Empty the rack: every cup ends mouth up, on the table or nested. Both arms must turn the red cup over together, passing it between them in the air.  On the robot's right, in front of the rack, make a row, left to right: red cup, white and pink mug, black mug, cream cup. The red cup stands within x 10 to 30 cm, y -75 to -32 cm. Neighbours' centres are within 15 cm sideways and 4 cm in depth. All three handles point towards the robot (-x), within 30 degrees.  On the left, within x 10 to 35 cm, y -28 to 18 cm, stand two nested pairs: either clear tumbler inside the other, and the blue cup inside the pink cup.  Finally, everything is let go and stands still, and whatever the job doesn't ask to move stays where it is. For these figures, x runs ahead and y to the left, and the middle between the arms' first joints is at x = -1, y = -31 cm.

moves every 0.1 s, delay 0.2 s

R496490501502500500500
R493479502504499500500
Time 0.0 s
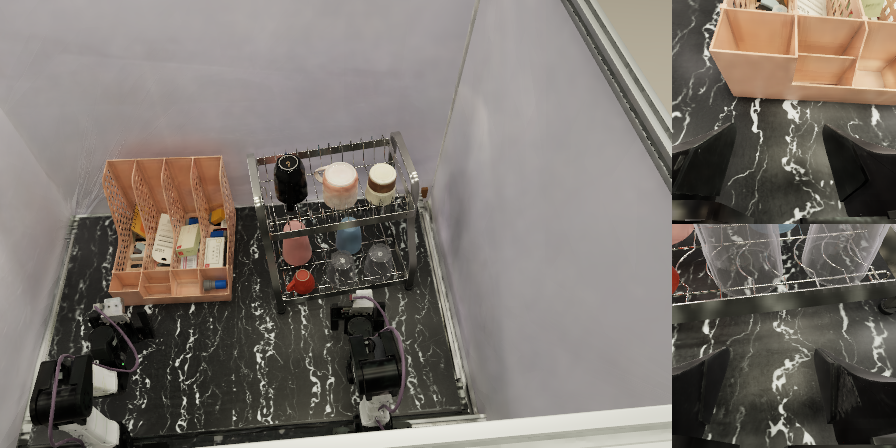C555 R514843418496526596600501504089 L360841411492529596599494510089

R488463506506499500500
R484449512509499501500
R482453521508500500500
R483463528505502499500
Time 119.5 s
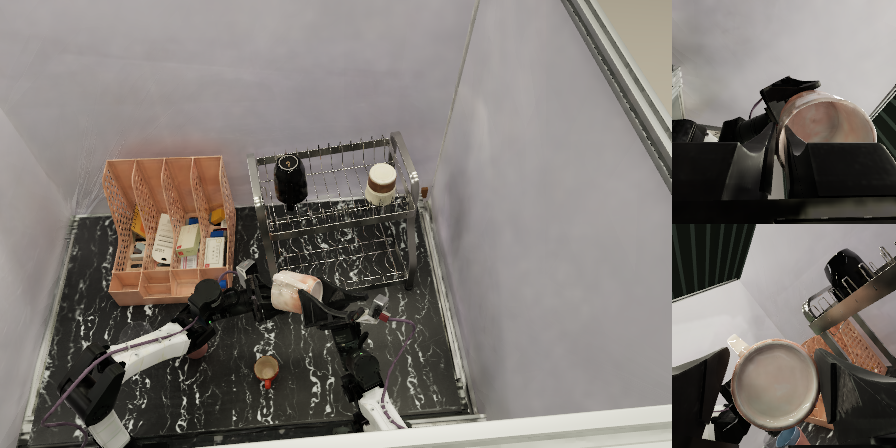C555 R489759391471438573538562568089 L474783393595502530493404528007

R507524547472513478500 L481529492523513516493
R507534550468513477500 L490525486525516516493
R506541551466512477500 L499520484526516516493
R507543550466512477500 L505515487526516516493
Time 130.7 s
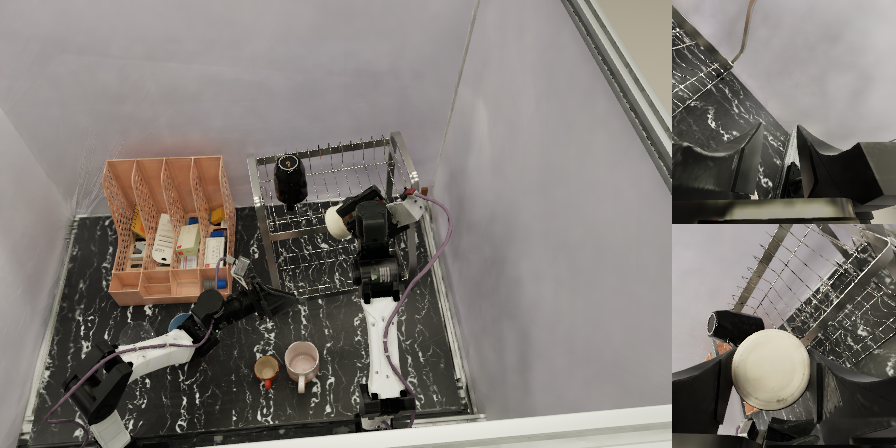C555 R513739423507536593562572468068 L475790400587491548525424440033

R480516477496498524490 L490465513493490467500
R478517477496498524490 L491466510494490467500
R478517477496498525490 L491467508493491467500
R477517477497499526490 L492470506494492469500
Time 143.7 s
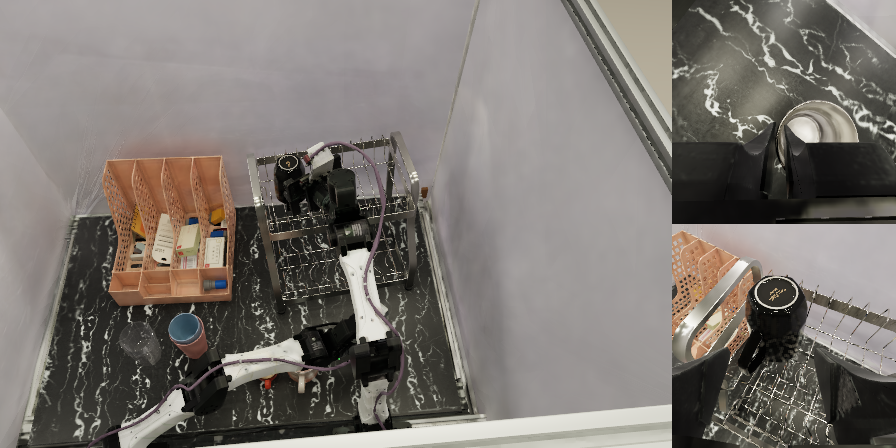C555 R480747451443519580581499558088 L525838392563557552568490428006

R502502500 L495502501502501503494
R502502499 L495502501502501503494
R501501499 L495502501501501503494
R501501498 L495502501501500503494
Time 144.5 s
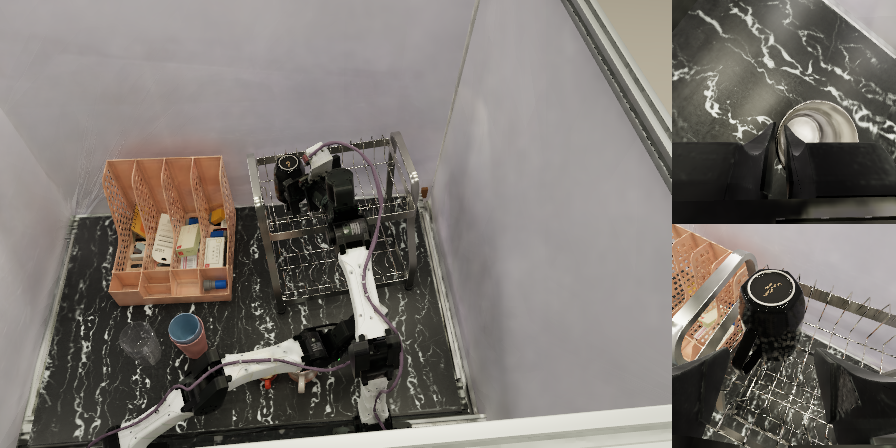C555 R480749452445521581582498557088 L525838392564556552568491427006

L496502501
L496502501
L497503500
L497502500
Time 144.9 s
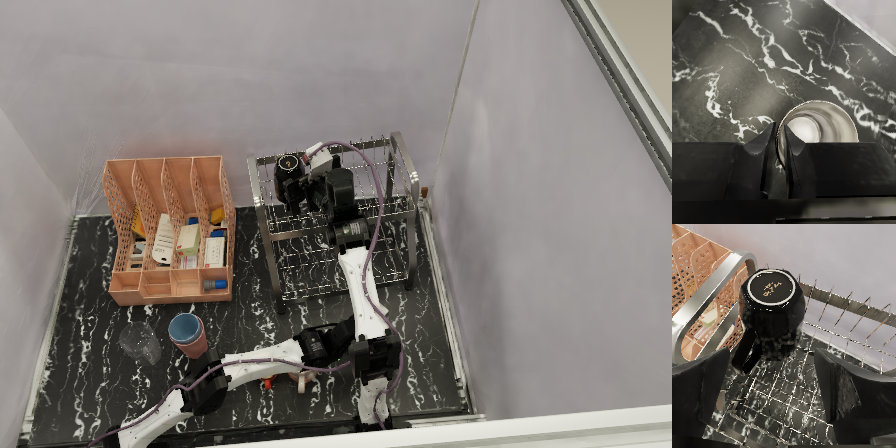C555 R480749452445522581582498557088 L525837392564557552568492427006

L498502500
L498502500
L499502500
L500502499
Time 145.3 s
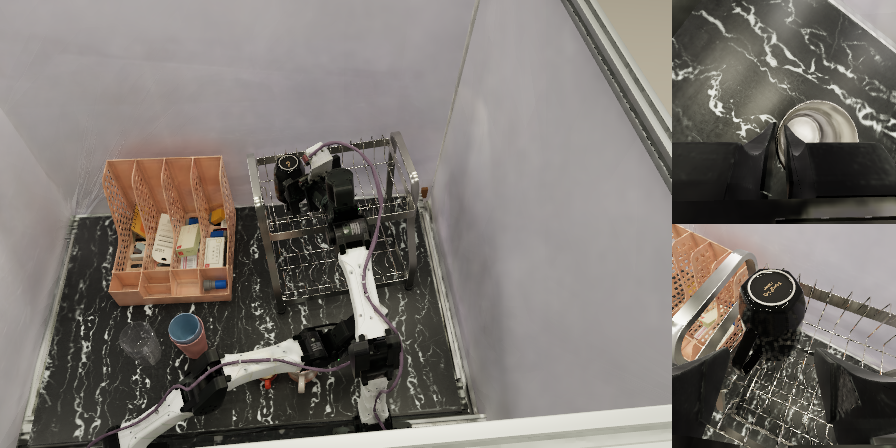C555 R480749452445522581582498557088 L524837392563557553568493427006

L500502499
L500502499
L500502500
L500502499
hold
L500502499
L500502500
L500502500499500500528
L500502500499500500528
L501500499499500499525
L507494501501501496500
L509479501503500493500
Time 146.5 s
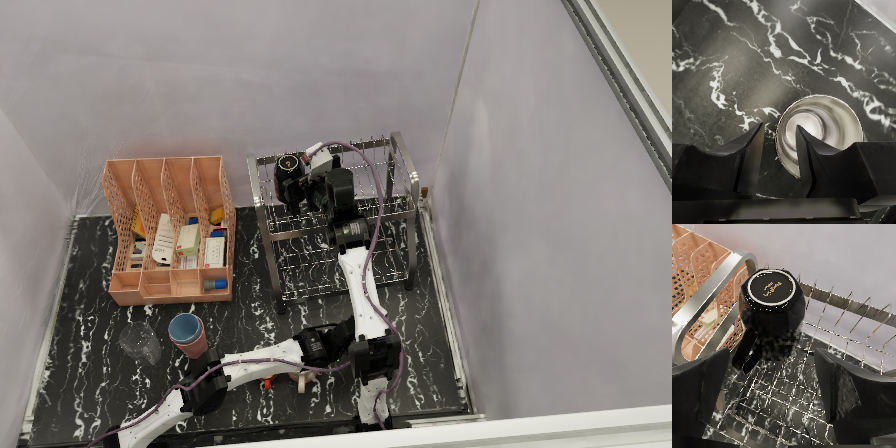C555 R480749452445522581582498557088 L522840392560561552569495427032

L509465503505500491500
L507450504507500488500
L505435506509500486500
L506426507510500485500
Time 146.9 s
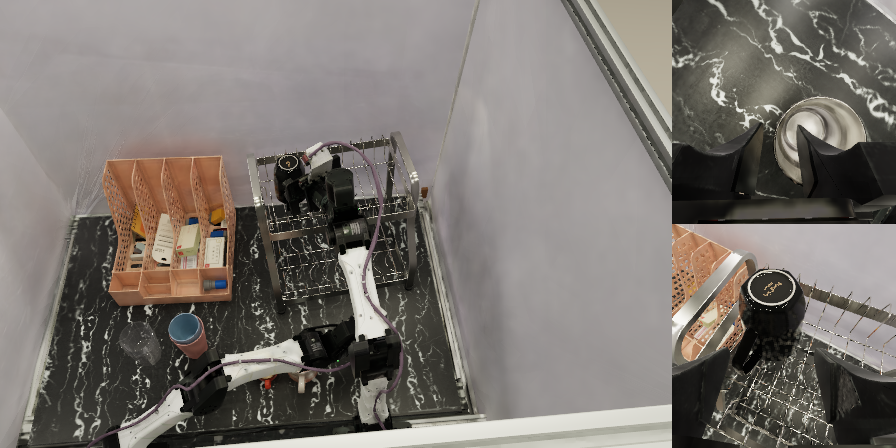C555 R480749452445522581582498557088 L522841392559561552569496427033

L510427508510500484500
R496505505499498500500 L501437514509499484500
R492509510499496499500 L490452520508499485500
R485512520499496499500 L479459524508499487500
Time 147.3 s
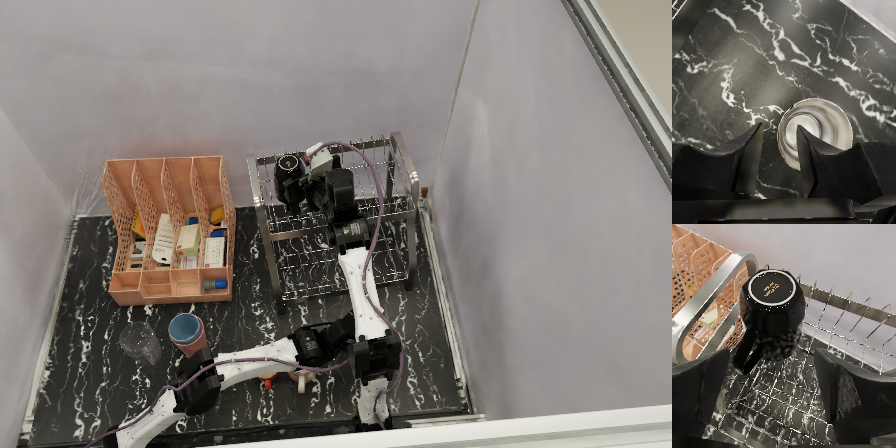C555 R480749452445521581582498557088 L520833392561557554568496427033

R480514528499496499500 L479454529509500485500
R481514528499497499500 L490447526509501483500
R483515527 L495445522509502483500
R487510523 L500448517509502483500
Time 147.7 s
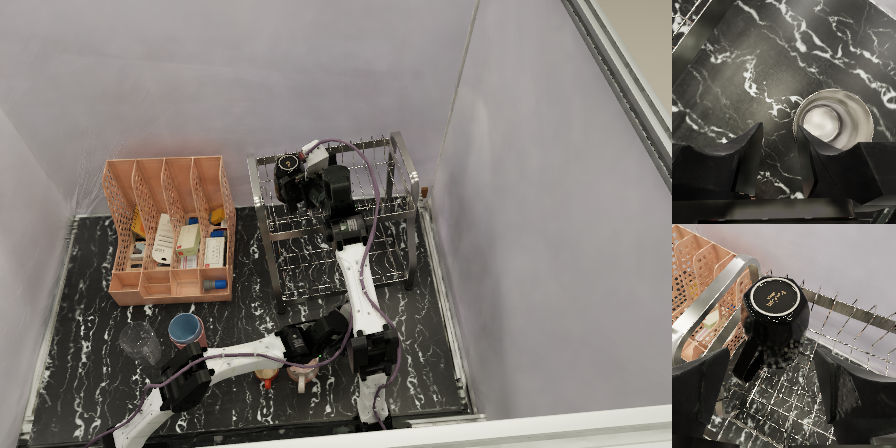C555 R477750455443522579581498559088 L511834396560557556570498428033

R489504521 L499454514508502485500
R490506520 L500456513508502486500
R493510516 L505456511508502486500
R495511516 L505455510508503486500
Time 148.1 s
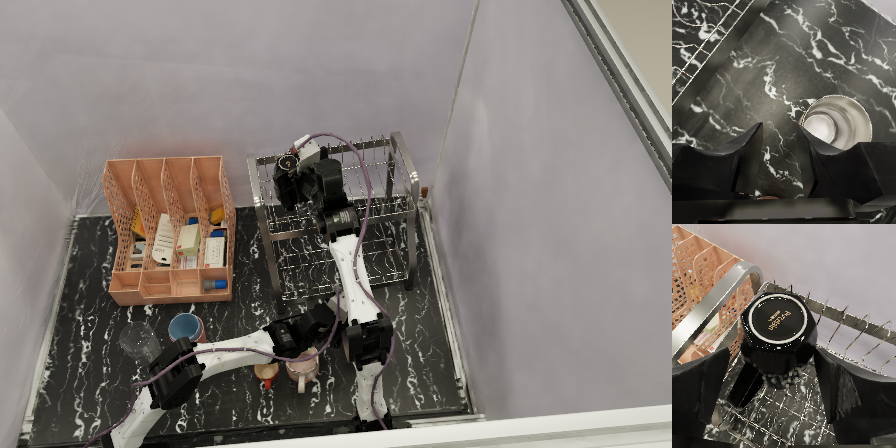C555 R473751460441521578580498561088 L506832400561553559570497429033

R495512515 L505454509507503486500
R495510516 L504455509507502487500
R494512516 L503454511507502487500
R494513516 L503455511507502487500
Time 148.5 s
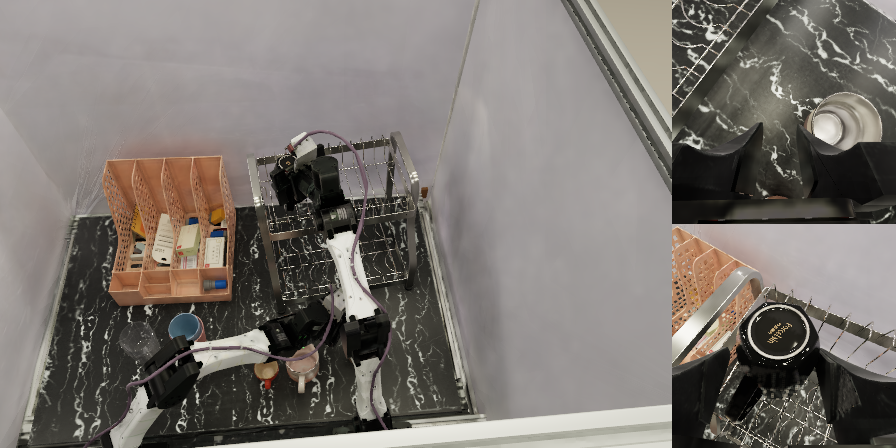C555 R471752462441521578579498561088 L503831401562551559570497429033

R496513515 L505457509507502487500
R497511512 L507458508507502488500
R499510510 L510458506506502488500
R500509509 L511458505506502488500
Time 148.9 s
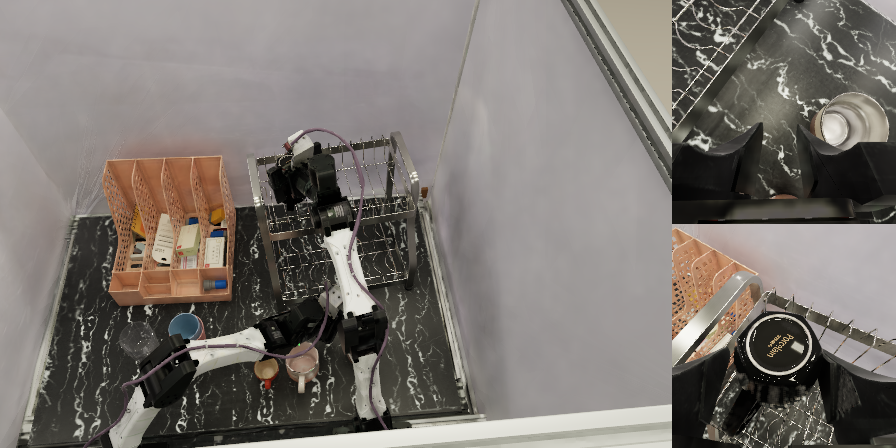C555 R469752464441521578579497561088 L501830403563550559570497429033

R500509509 L510458504506502488500
R500509509 L510458505506502488500
R499510508 L509461505506502489500
R500509505 L507470504505501491500
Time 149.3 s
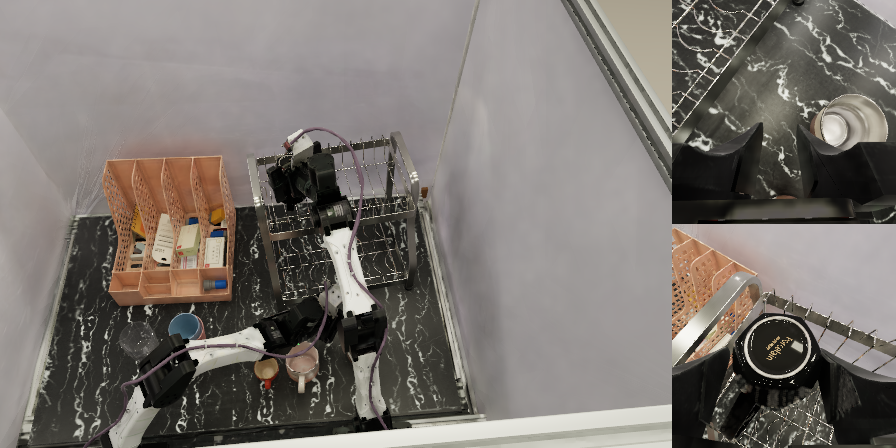C555 R469753465441521578579497561088 L502829403564548559570496428033

R500504502 L505485503503501495500
L503499501
R500497499 L501507500
R500498499 L500509500
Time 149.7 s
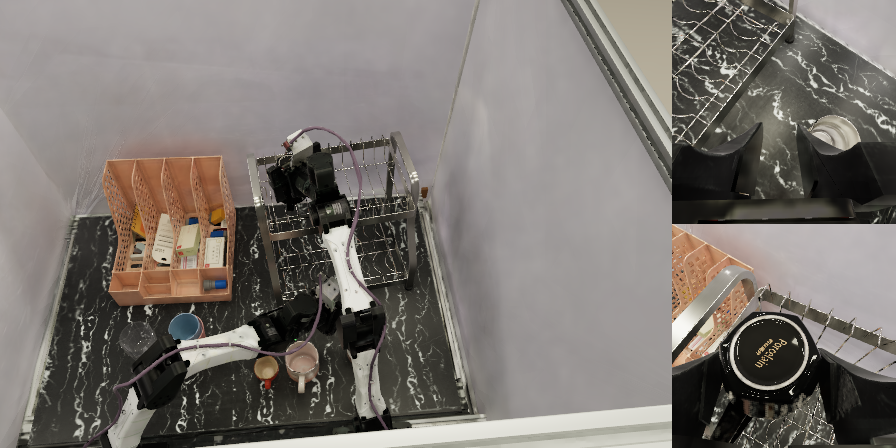C555 R469756467442523578580498560088 L504818405569538561568493427033

L499509500
L499509500
L499508500
L499508500
L499508500
L499508500
L499508500
L505510497498504503500
L511513494497509504500
R500497499 L519517491497515506500
R500496499 L524513489497519506500
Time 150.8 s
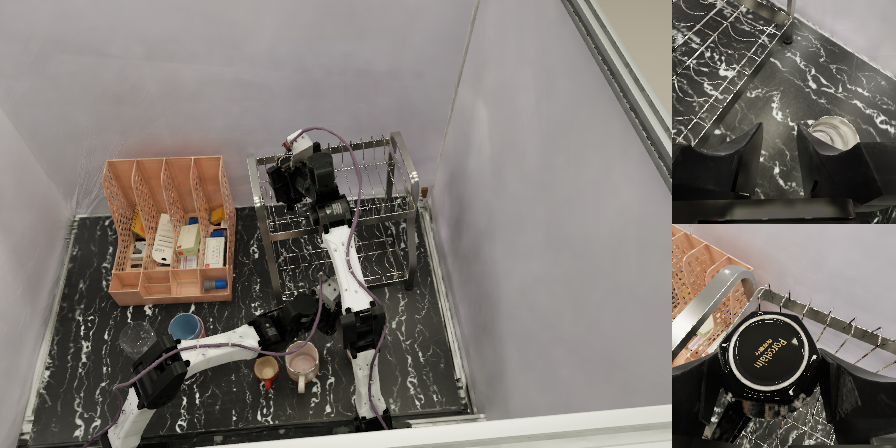C555 R469756467442523578580498560088 L504819404570539560567493426033

R500496499 L521505490498516504500
R500496499 L519502489498516504500
R500496499 L517502489498514504500
R500496499 L517502491498514503500
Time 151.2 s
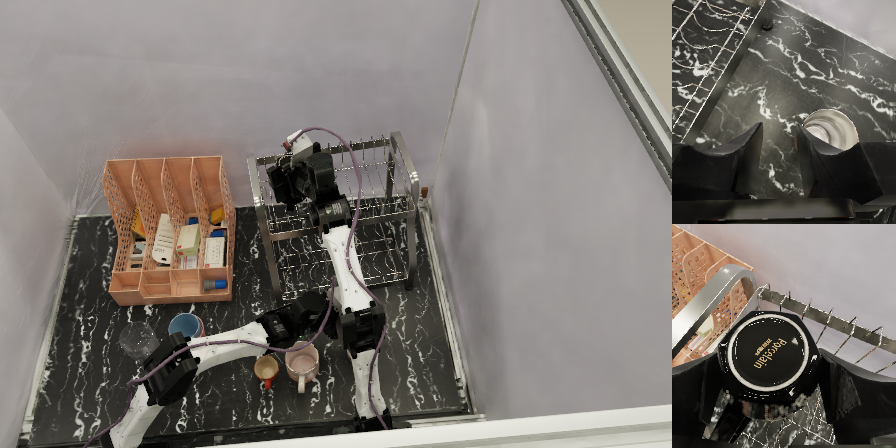C555 R469756467442524578580498560088 L509824402575545548556494417033

R500496499 L514504491498512503500
R500496499 L511505491497511504500
R500496499 L510503492498510503500
R500497499 L511500493498509502500
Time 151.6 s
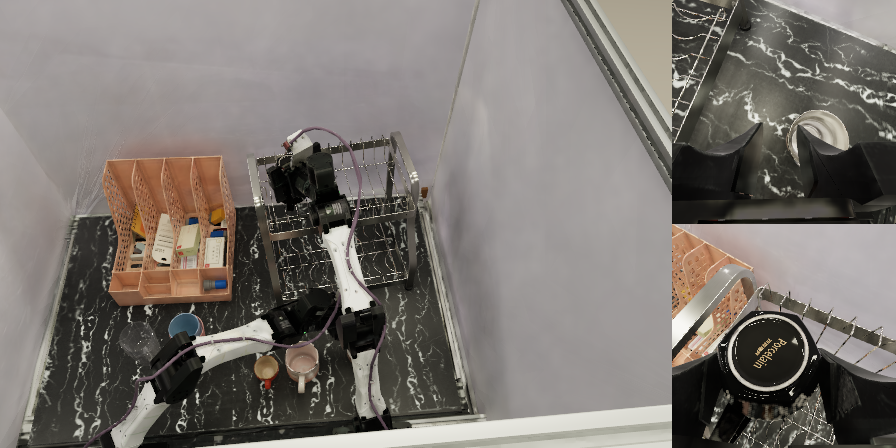C555 R469756467442524578580498560088 L514826400579547538546494412033

R500497499 L510501493498509502500
R500497499 L509501494498508502500
R500497499 L506500496499506501500
R500497499 L503499497499504501500
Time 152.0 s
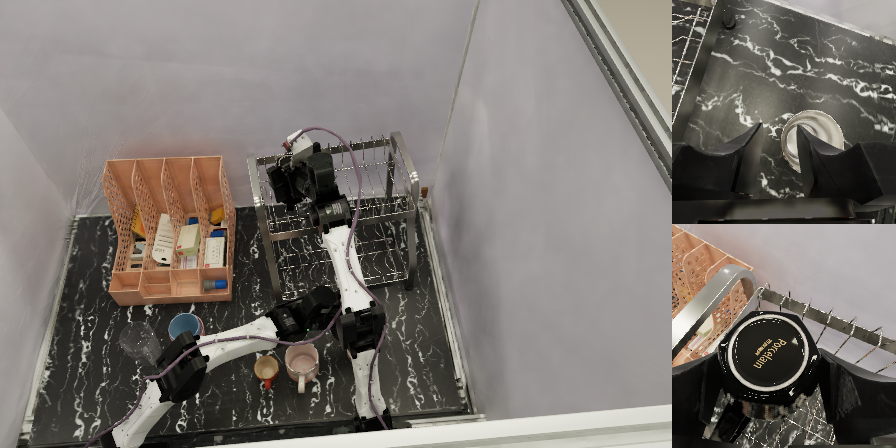C555 R469756467442523578580498560088 L516827399581550531540494408033

R500497499 L502497498
R500497499 L502496499
R500498499 L503495499
L503495499
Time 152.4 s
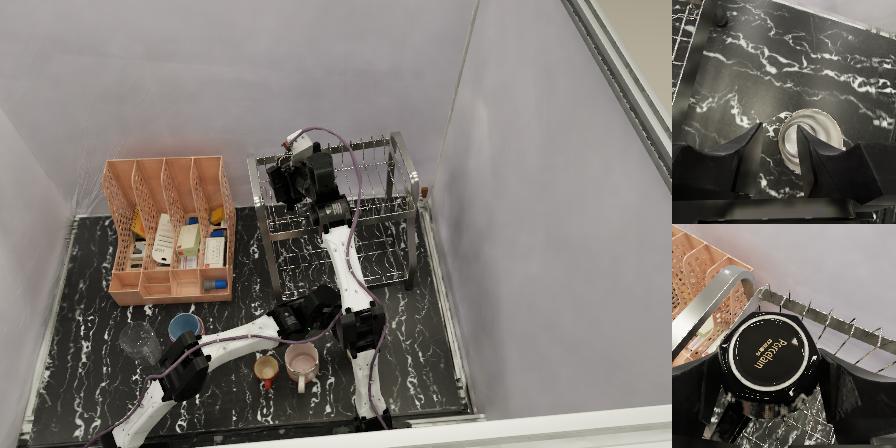C555 R469756467442523578580498560088 L517828398581551528537493407033

L502497499
hold
L500502499
L500502500
